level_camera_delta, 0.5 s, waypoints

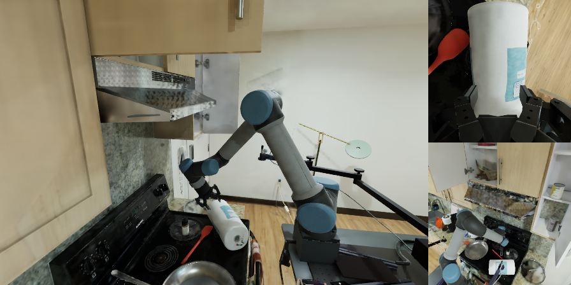R -3 606 984, 48 86 17, 81 -51 31, 59. Camera 885, 0 25 97, 100 0 0

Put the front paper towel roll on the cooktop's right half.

R497495500500500501499
